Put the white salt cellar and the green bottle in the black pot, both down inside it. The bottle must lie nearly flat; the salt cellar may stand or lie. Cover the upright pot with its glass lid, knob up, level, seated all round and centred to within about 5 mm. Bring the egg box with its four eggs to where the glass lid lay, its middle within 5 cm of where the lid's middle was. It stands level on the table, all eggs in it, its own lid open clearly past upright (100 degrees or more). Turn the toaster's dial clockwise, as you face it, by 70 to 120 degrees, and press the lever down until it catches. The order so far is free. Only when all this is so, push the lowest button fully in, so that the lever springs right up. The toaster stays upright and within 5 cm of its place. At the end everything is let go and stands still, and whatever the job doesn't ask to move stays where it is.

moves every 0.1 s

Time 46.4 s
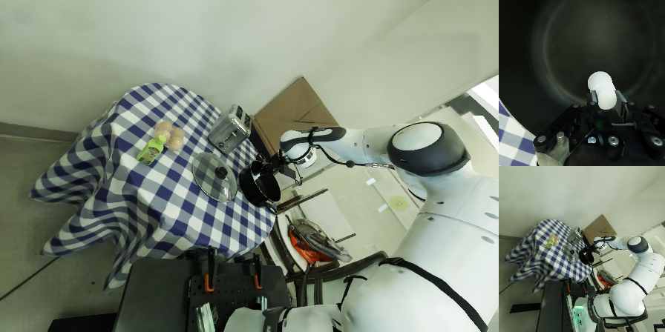C527 R621601415500600498409499458029e610468319

R500499504
R501500504
R501500503
R501500503
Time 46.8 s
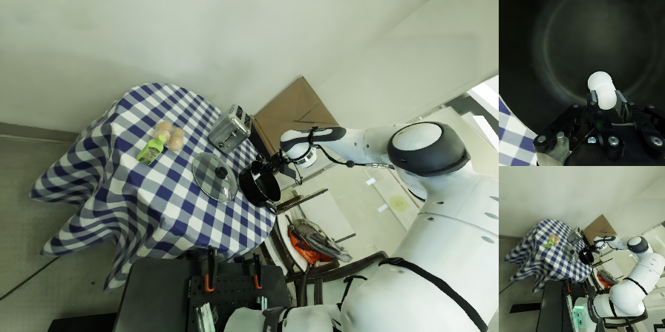C527 R621601415500600499409499458029e610468319

R500500502
hold
hold
R500501498
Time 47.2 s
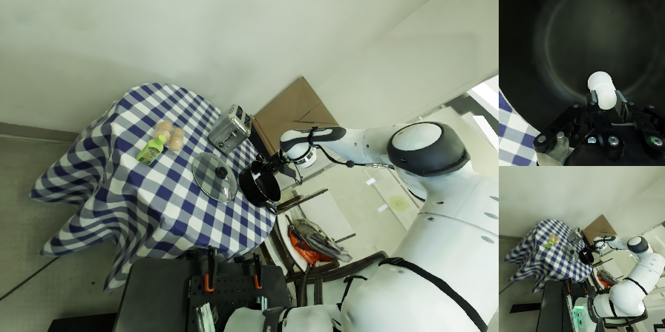C527 R621601416500600500409500458029e610468319

R500501498
R500501498
hold
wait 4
R500499500500500500519
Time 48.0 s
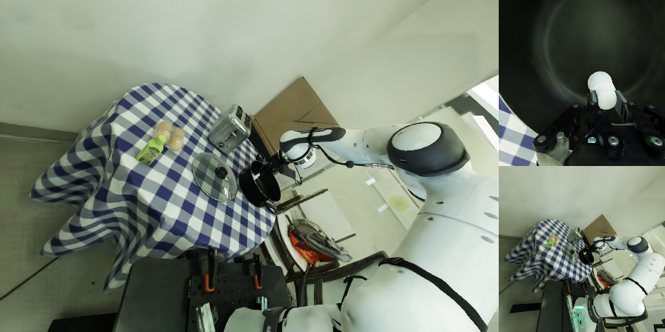C527 R621602416500600500409500458029e610469319

R500499500500500500519
R500499500500500500519
R500499500500500500511
hold
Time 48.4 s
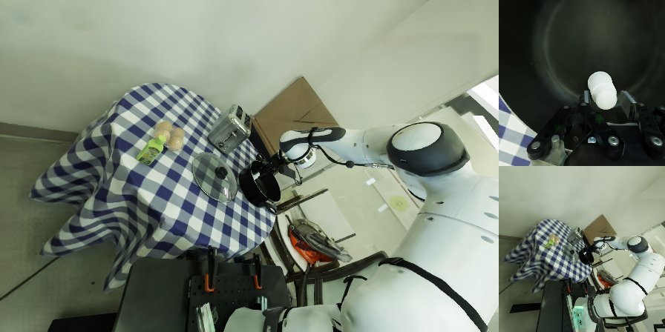C527 R621602416500600500409500458048e610468319

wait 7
R500491499
R500483499
R500462499
R500443497
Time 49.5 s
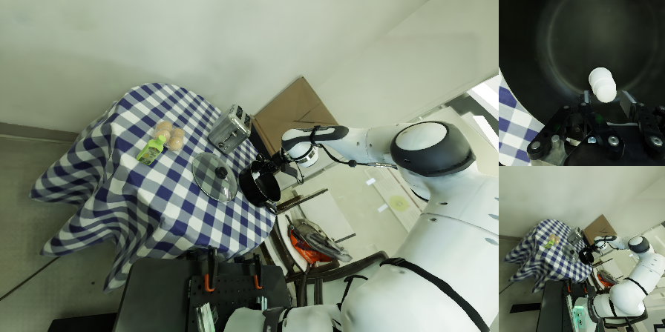C527 R621597417500600501409500458048e610466317

R495428492498498501500
R490420487499497501500
R467438474501489505500
R446461461503482509500
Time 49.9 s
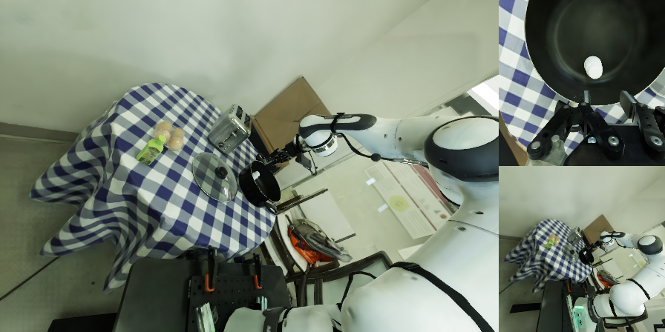C527 R616576416496600503412498452048e610457308

R429484449503477513494
R424497444505474514494
R425502444506474514500
R428502445507474514500
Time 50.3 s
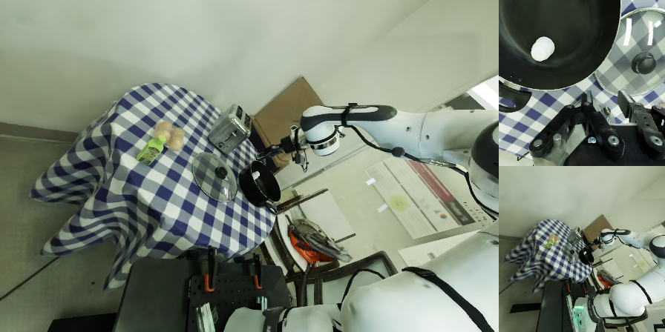C527 R591574403479598504429488431042e608450298

R430500447508474514500
R431498448509473514500
R431497450509473514500
R431497451509473514500
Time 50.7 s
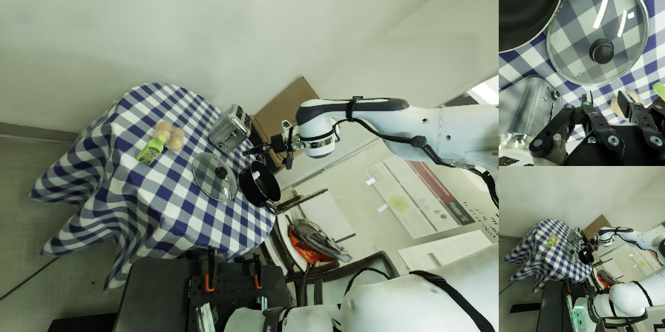C527 R568575388461592503454484413042e605446291

R431497452509474514500
R431497453509474514500
R430497454509474514500
R429497455509473514500
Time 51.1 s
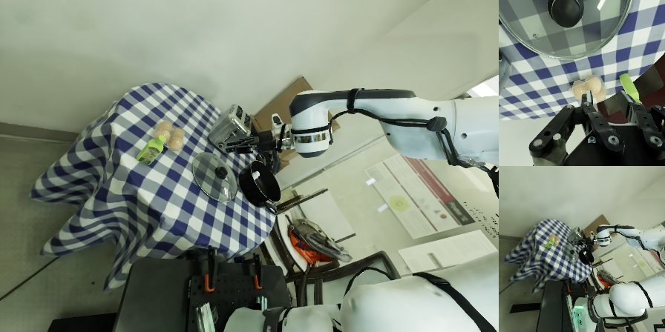C527 R545574374447585499481487403042e602445288

R427497455508473514500
R425497454508473515500
R427498457507474515500
R430500460506475514500
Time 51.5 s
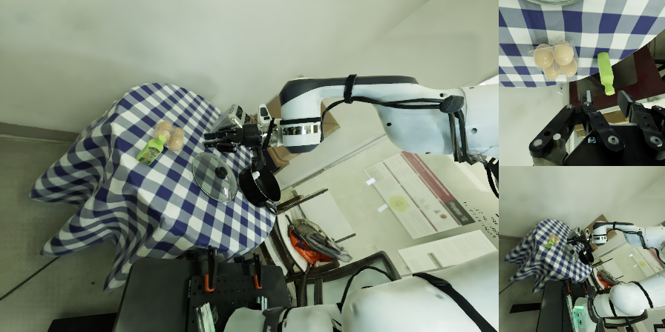C527 R523573360437577490510495401042e598445287

R446501470504480511500
R458501481503485509500
R473500493501491507500
R483499501500495505500
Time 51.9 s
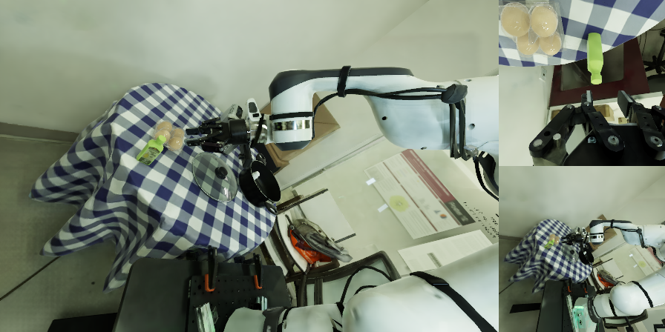C527 R513574352434573484524500403042e596446289

R489499504499498504500
R491498504498499503500
R491498504498499503500
R492498504498499503500
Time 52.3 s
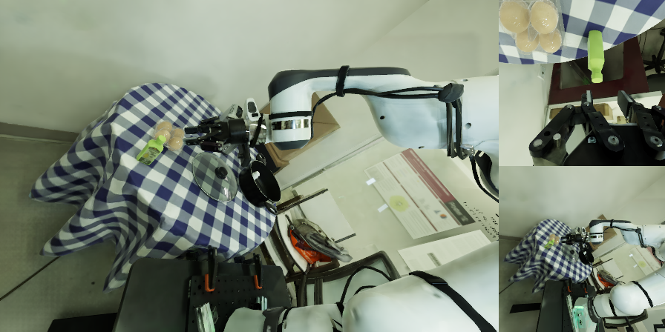C527 R512574352433572483525500403042e596446290

R493498504
R496500503
R499501502
hold
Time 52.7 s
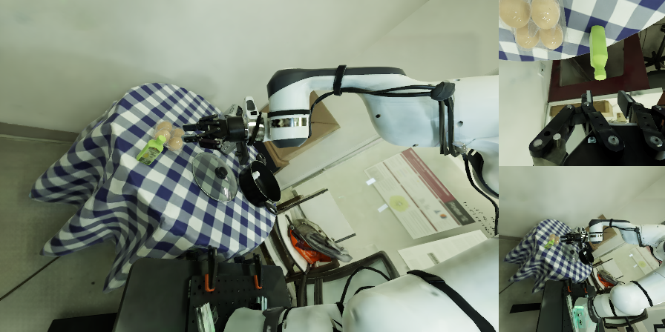C527 R510574354432571482526500403042e596447291

hold
hold
hold
R500499499
R500499499
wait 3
R495506497
R490513496
R483524494
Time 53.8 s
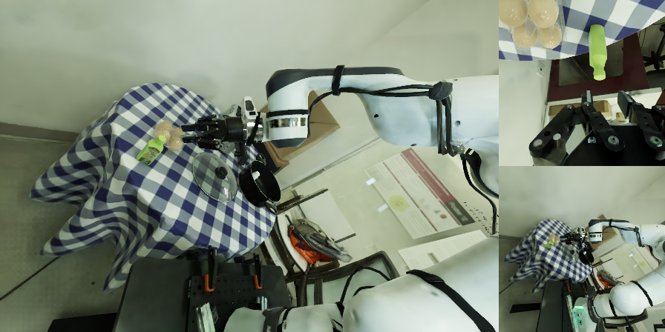C527 R509575352432570481526499404042e596448293

R477535494
R475539496
R475538498
R481530502
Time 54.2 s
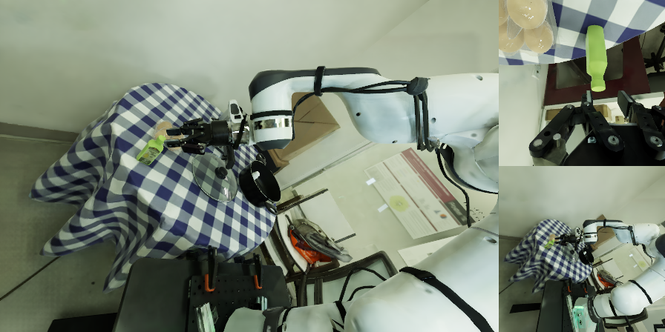C527 R503584349432571480527499404042e593451298

R486522504
R491514506
R494508506
R496505505
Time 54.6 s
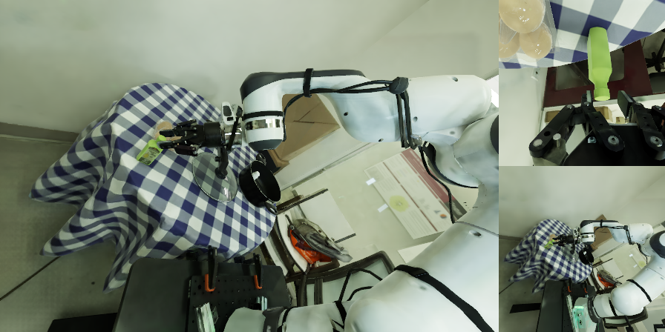C527 R501587350432570480527499404042e592454302

R496504504
R497504503502501499460
R497504502501501499460
R498503501501501500462
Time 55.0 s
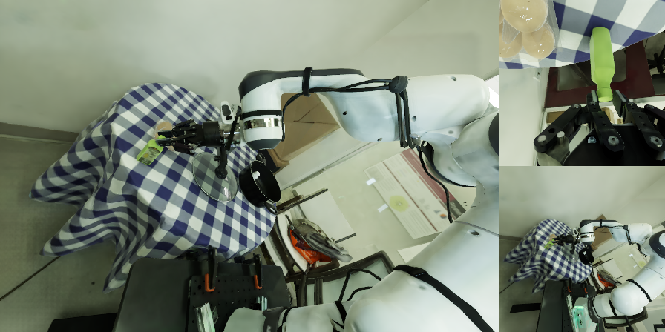C527 R500588350432571482526500403024e592455303

R499502501500501500472
R500502501500500500480
R501502501500500500480
R501501500500500500480
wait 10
R503493501
R504485501
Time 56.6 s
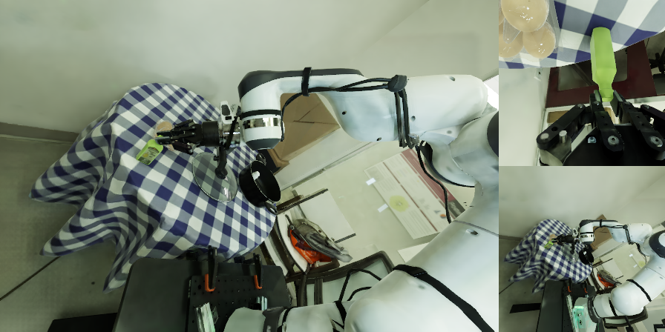C527 R500588351432571482525500403020e592454302

R508461503
R511439504
R518417505500499498490
R525404503500499496490
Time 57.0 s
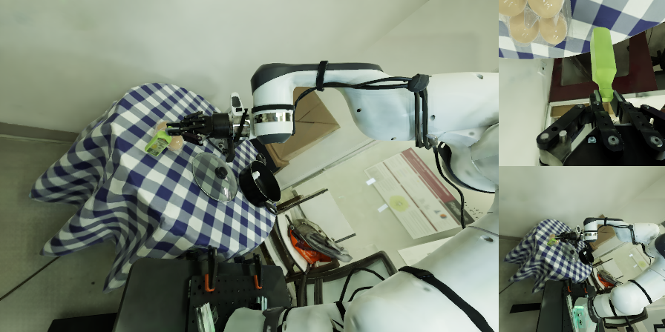C527 R502576355431570483525502403020e594450297

R548414506501499488490
R569430509503500481490
R587451512504501475490
R595464513504502473490
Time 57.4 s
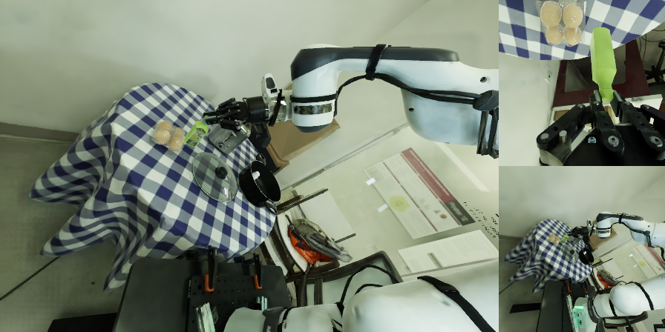C527 R519558364443581487527504404020e598443281

R597472514503502472490
R596474515503502471490
R595477517504502471490
R593478520505503471490
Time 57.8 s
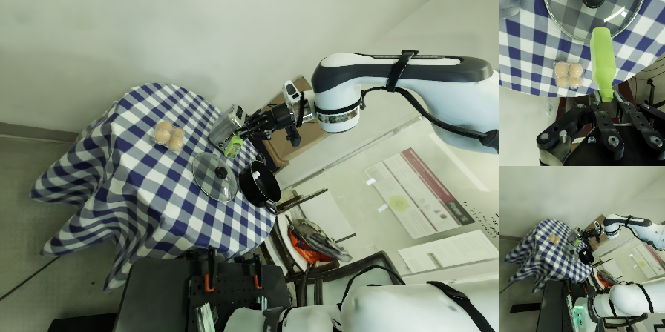C527 R547553372468594493528503404020e601440274

R592486522505503471490
R591492523505504471490
R590503523505504471490
R589512525505504471490
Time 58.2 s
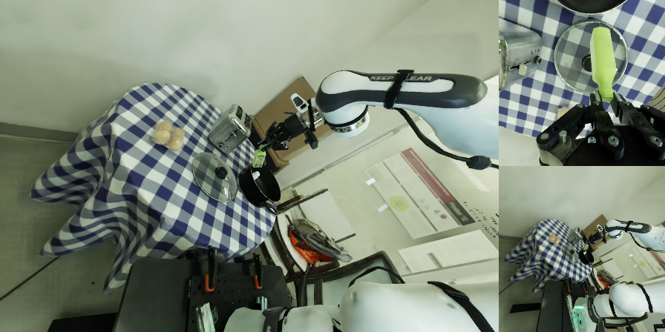C527 R574554380496600500529501404020e603440275

R586521528506504471490
R584528531507504472490
R583531532508504473490
R583532533508504473490
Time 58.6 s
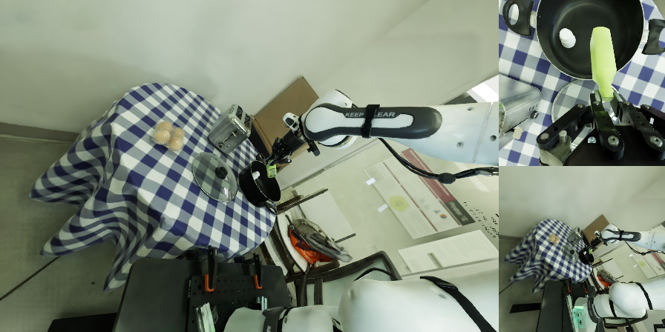C527 R600564389525597507530499405020e606443283

R580528533508504474490
R576525533508504475490
R558516528508504481490
R543509524507504485490
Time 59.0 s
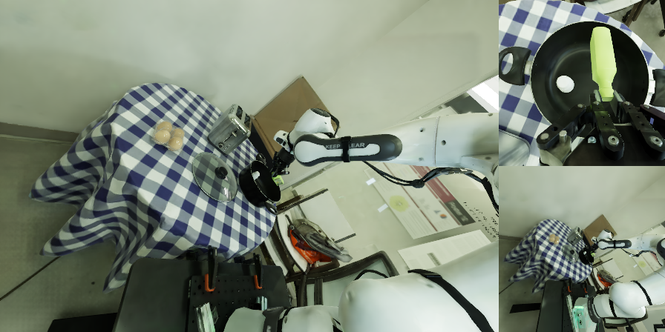C527 R621575396545589511530497405020e609447294

R525499517506504490490
R514491512505504493490
R508486509505504495490
R507484506505504496490
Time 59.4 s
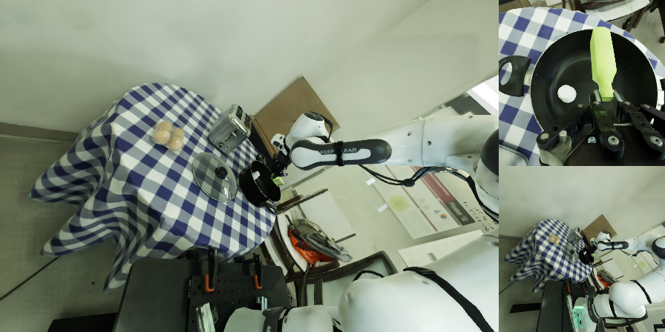C527 R624577398548587512529497404020e610449297

R508484505504504496490
R508485504504504496490
R507486502503503496490
R505489499502502497490
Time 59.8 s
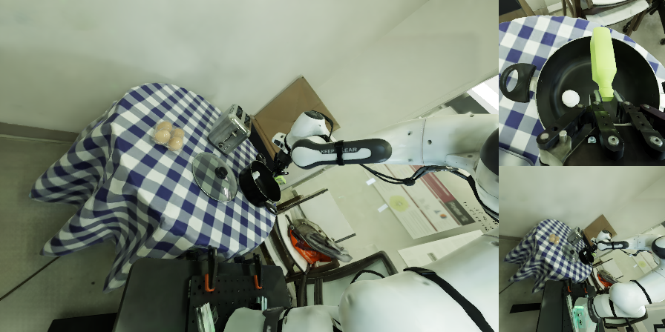C527 R625575400550585514527500404020e609449297

R503492497
R502495497
R501498496
R500500496
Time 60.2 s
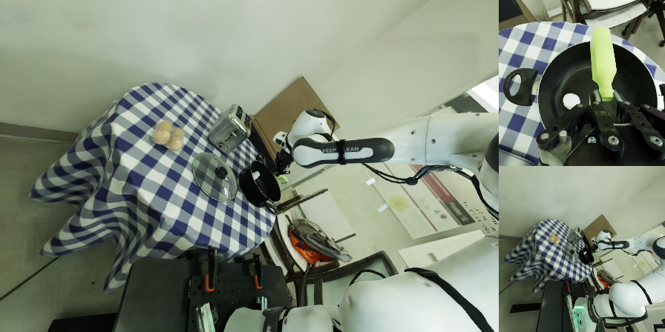C527 R626573400552584514526500403020e609449296

R500502496
R500502496
R500501497
hold
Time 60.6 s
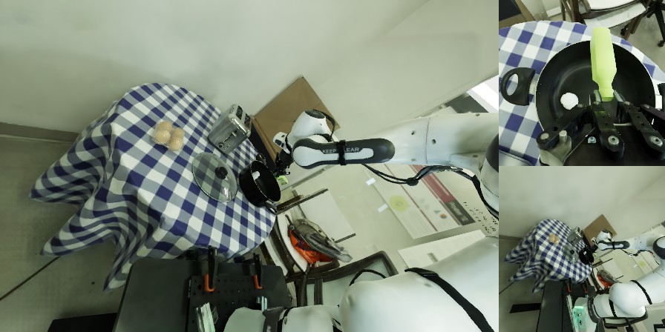C527 R626574399552584514526500403020e609449296

hold
hold
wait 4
R499509502
R499517502
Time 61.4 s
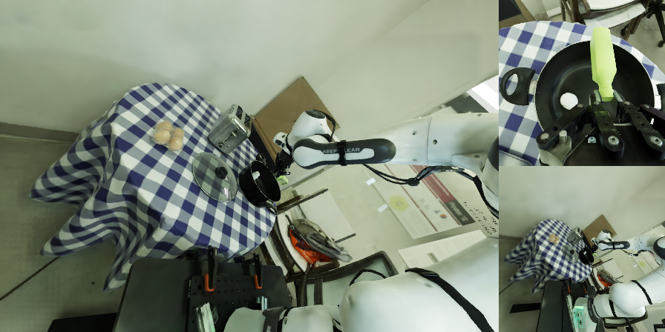C527 R626573399552584514526500404020e609449296

R498537502
R497554504
R496569504
R496577506
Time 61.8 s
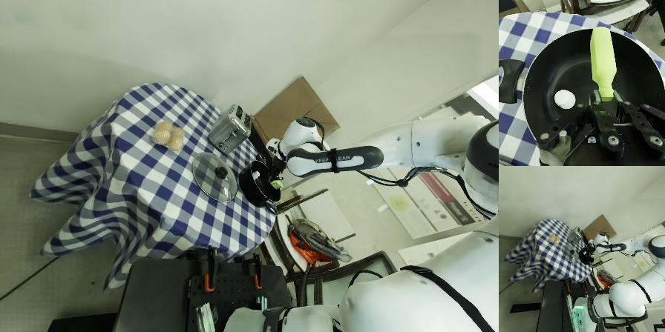C527 R626586397552584514527500404020e609452302

R497570508
R497561511
R498543514
R498529515
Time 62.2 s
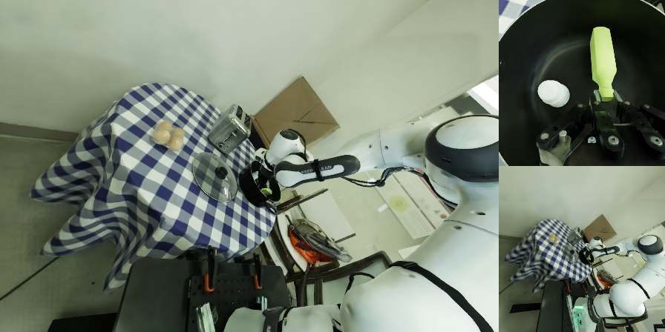C527 R625602396551585513527499404020e609459311

R498517514
R498510513
R499507511
R499506510
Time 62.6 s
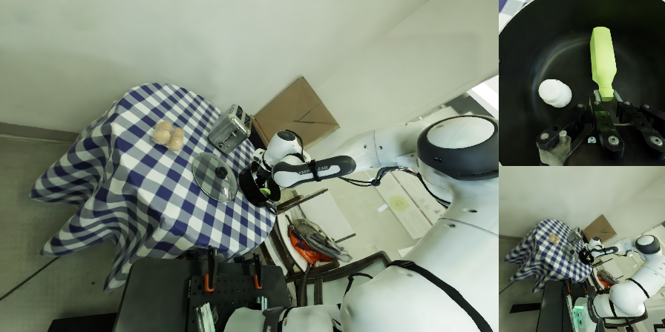C527 R625603397551585514527499404020e609461313

R499507509
R499507508
R499506506
R499504504
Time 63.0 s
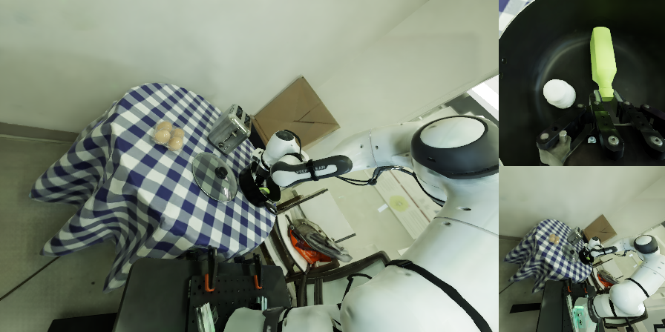C527 R625605399551585514526500404020e609462314

R500502502
hold
R500498499
R500498498
R500498498
R500498498
R500498498
R500498498
R500498498
R500498498
